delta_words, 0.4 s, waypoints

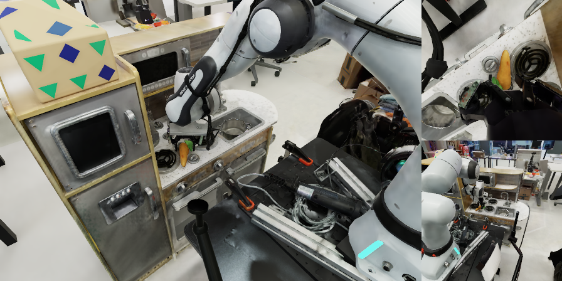R -105 702 760, -9 100 -3, -99 -9 -10, 64. Camera 798, 0 65 76, 100 0 0

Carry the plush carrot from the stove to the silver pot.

R left 5 down 4 away 4 tipaway 1 tipleft 1 close 59
